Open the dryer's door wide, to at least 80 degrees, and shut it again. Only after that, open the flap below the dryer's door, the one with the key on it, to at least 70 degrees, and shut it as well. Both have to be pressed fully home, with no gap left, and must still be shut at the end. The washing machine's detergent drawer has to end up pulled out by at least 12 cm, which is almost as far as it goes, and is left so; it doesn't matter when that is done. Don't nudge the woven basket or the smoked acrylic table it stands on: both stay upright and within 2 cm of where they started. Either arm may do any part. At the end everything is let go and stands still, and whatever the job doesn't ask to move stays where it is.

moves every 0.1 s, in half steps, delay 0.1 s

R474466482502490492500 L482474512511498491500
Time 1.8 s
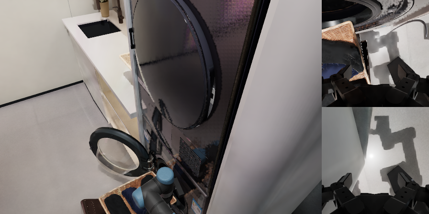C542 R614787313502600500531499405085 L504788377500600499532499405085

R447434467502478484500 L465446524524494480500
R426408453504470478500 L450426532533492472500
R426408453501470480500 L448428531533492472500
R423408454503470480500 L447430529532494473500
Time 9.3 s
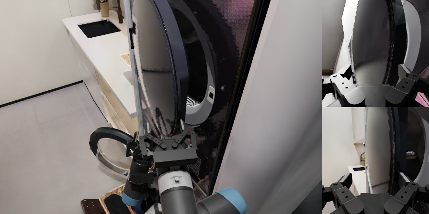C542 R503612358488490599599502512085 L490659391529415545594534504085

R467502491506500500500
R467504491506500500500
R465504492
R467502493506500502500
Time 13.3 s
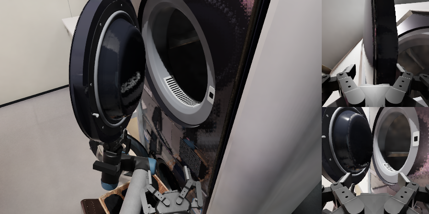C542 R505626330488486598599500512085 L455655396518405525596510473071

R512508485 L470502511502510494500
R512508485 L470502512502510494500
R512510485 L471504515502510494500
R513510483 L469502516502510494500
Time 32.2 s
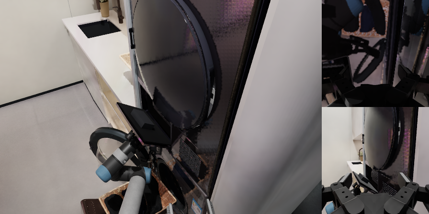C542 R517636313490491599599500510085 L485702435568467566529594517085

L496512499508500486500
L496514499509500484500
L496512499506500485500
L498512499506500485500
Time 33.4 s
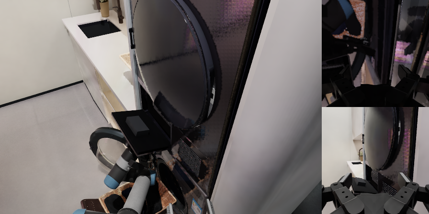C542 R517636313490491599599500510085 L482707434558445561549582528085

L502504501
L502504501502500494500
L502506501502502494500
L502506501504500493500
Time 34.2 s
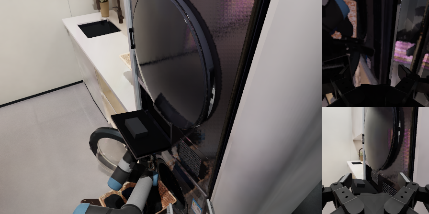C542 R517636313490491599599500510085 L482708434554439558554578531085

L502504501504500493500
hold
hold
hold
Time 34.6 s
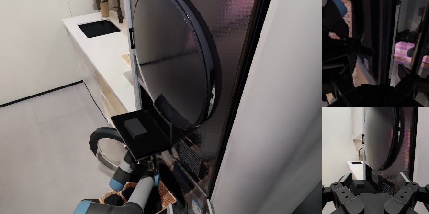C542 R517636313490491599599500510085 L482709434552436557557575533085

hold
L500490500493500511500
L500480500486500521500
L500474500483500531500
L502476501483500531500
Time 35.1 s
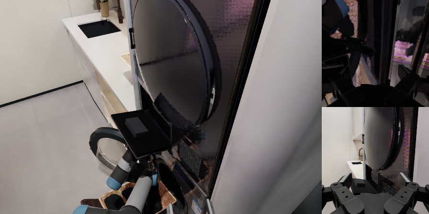C542 R517636313490491599599500510085 L483708435557444561550582528085

L504476501483500531500
L504476499484500529500
L506476500486500529500
L506476500486500529500
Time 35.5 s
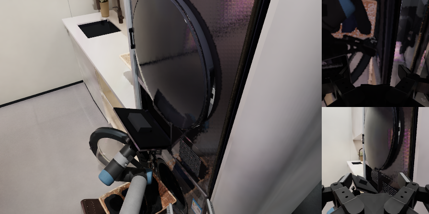C542 R517636313490491599599500510085 L484704436567465566532593517085

L508476500485500531500
L510476503483500531500
L510478503483500531500
L512478503484500529500
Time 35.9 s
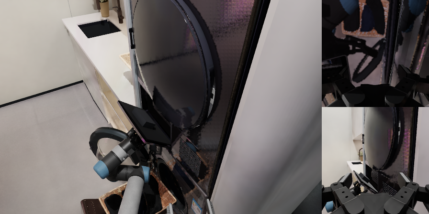C542 R517636313490491599599500510085 L486701437571487569513599506085

L512480501486500529500
L514480502486500529500
L516482502485500531500
L517482505485500531500
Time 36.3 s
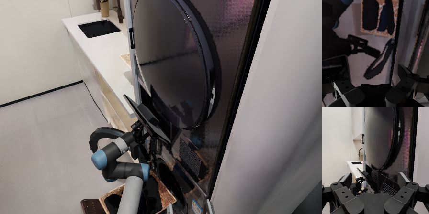C542 R517636313490491599599500510085 L488699438572508569494600495085

L517484505485502531500
L515484504486502529500
L517486505486500529500
L517488505486500529500
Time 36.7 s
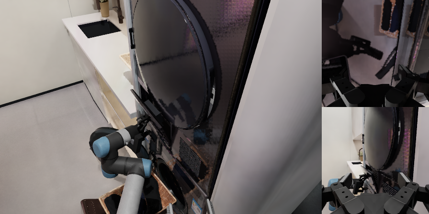C542 R517636313490491599599500510085 L491698440569526567477596486085

L504484493491500518500
L491480481499500504500
L480480476504500495500
L478480475504500495500
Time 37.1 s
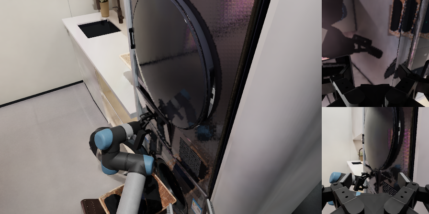C542 R517636313490491599599500510085 L491696439567535566469593482085

L479484478
L470468502500498494500
L461454529496498491500
L450440548492498490500
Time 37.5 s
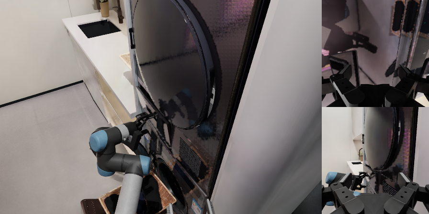C542 R517636313490491599599500510085 L487692438567534566471594481085

L450442548492498490500
L474462541495498495500
L499482533
L518496526
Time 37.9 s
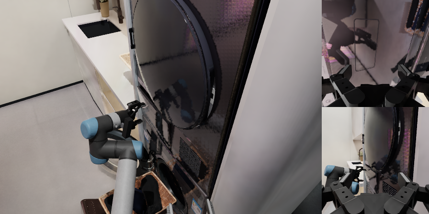C542 R517636313490491599599500510085 L481683447568533565476594478085

L516496519
L513496512
L512494508
L512494508
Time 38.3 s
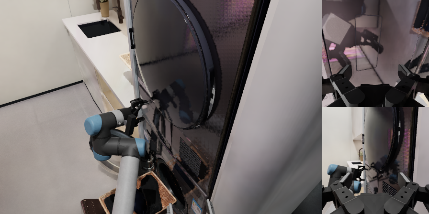C542 R517636313490491599599500510085 L483683449568533565476594477085

L514496508
L514496508
L509498505
L506498502
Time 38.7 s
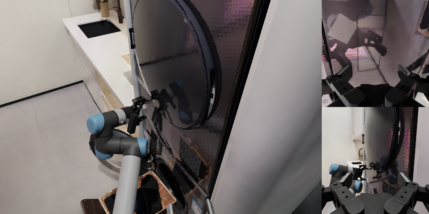C542 R517636313490491599599500510085 L485682450568533566476594477085

L484486489506502491500
L466472480512500485500
L450462472518500480500
L450460470520500481500
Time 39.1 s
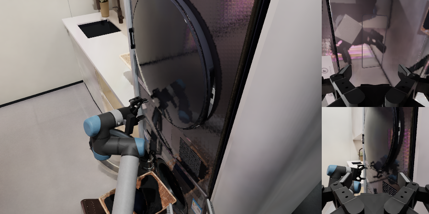C542 R517636313490491599599500510085 L482679449570526567482597482085

L466474478512500487500
L484490489506500493500
hold
hold
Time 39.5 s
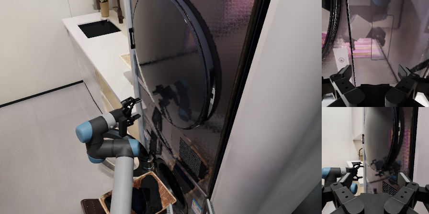C542 R517636313490491599599500510085 L477675446571515568489599489085

hold
hold
L500518508
L498566529498502501500
L498634551
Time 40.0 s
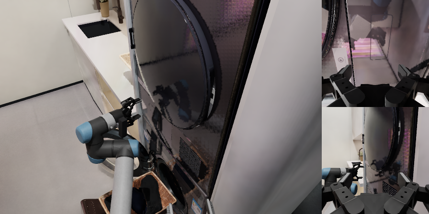C542 R517636313490491599599500510085 L477677446571516568489599489085

L499698564497506503500
L499742558497506503500
L498760537496508505500
L497756510497506503500
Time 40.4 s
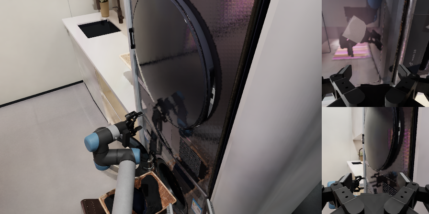C542 R517636313490491599599500510085 L477712456573518565487598488085

L497726487497506503500
L499680475
L500616477
L499552487
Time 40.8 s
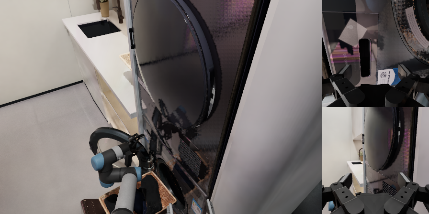C542 R517636313490491599599500510085 L477750454575520563485598487085

L499514498
hold
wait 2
L510504509
L519506515
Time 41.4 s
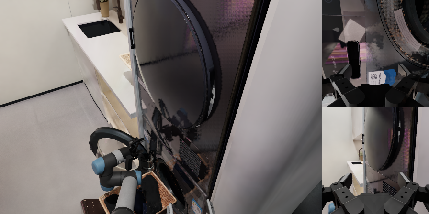C542 R517636313490491599599500510085 L477754453575521563484598487085

L525506521
L525506521
L524504519
L526504519
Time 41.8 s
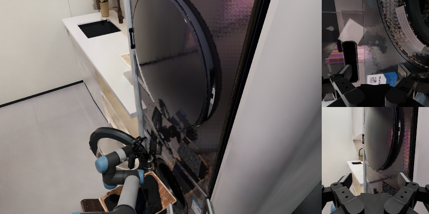C542 R517636313490491599599500510085 L481756457575521563484598486085

L526502519
L529504522
L527504522
L526504519
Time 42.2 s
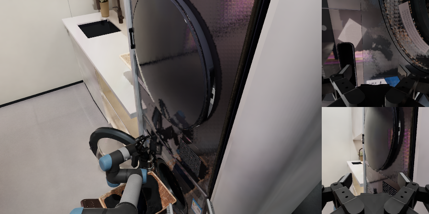C542 R517636313490491599599500510085 L485757460575521563484598486085

L516506511
L509510505
L493508496
L482506489
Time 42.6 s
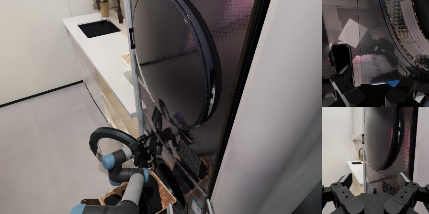C542 R517636313490491599599500510085 L486758462575520563484598487085

L473506484
L473506484
L473506484
L472506482
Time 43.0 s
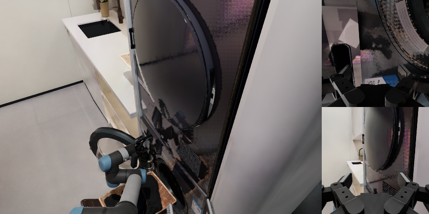C542 R517636313490491599599500510085 L482758459575520563485598488085

L470506481
L473506484
L473506484
L473506484
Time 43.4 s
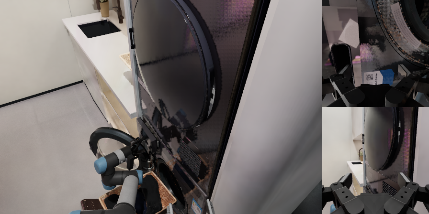C542 R517636313490491599599500510085 L477758456575520563484598488085

L470506481
L470506481
L470506481
L472506482
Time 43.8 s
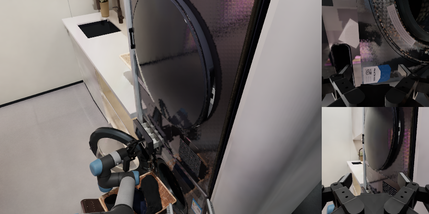C542 R517636313490491599599500510085 L472758453575520563484598488085

L472506482
L473506484
L473506484
L473506484
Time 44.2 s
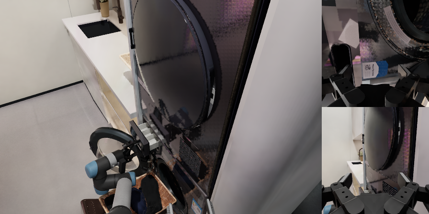C542 R517636313490491599599500510085 L467758450575520563484598488085

L470506481
L470506481
L470506481
L472506482
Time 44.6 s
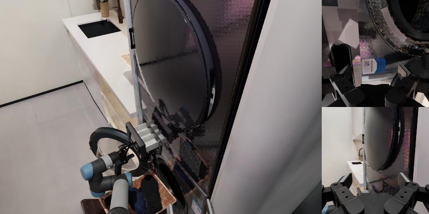C542 R517636313490491599599500510085 L462758448575520563484598488085

L472506482
L475506485
L484500489
L493496496
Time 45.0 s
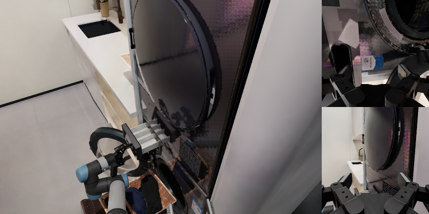C542 R517636313490491599599500510085 L457758445575520563484598487085

L489494493
L481492487
L474490481
L473490478
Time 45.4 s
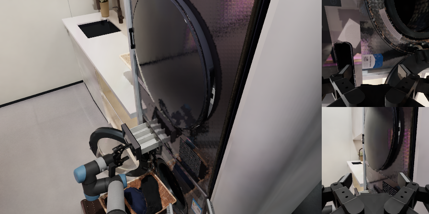C542 R517636313490491599599500510085 L455757443575521563485598486085

L481492485
L474478481500494500500
L465466476500488500500
L451454468500484500500
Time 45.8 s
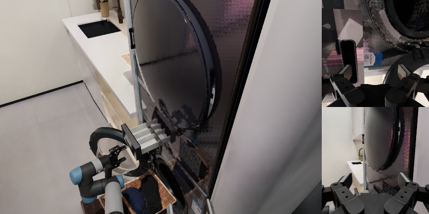C542 R517636313490491599599500510085 L449754440573521565485598486085

L451456468500484500500
L468470479499490502500
L488486491
hold
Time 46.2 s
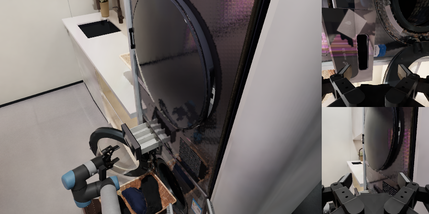C542 R517636313490491599599500510085 L443749436568521570486598484085

L501496498
L501496498
L502496499
hold
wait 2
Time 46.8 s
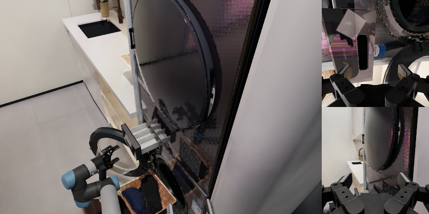C542 R517636313490491599599500510085 L443749436568521570485598484085

hold
hold
hold
hold
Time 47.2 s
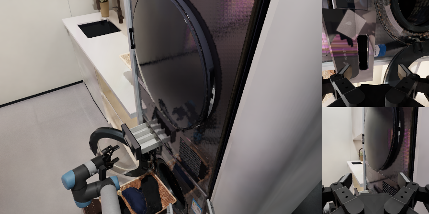C542 R517636313490491599599500510085 L443749436568521570485598484085

hold
hold
hold
hold
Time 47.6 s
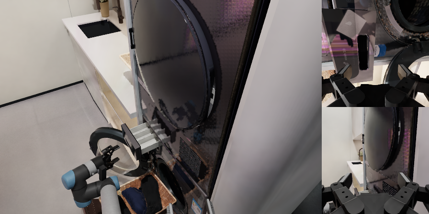C542 R517636313490491599599500510085 L443749436568521570485598484085

hold
hold
hold
hold
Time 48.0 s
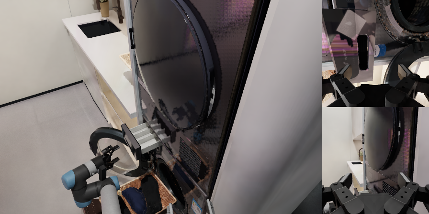C542 R517636313490491599599500510085 L443749436568521570485598484085

done
